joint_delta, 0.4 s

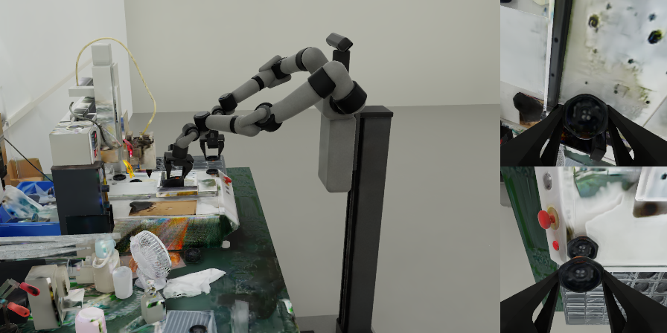R joints -51 64 -63 -104 -9 28 -65, 432 -286 216, 0 -1 -100, 100 1 0, 51. L joints -46 -21 -42 -45 -47 55 -65, 580 -76 210, 21 -1 -98, -95 -23 -20, 52. Camera 496 1797 933, -10 -93 -34, -99 11 0

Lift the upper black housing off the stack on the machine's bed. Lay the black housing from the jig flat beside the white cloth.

R500500500500500500500490 L455547438407545569435491
